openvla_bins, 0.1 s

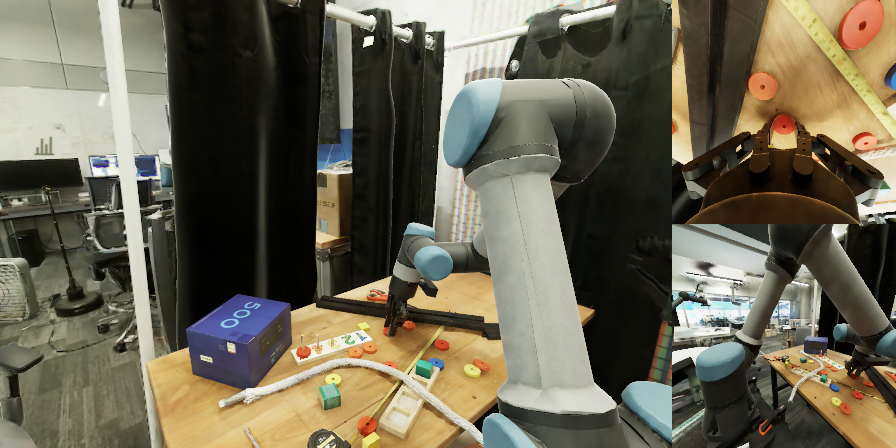R 155 291 935, -24 94 22, 7 24 -97, 33. Camera 541, -2 -97 -25

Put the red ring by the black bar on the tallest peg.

128 124 127 128 128 128 76
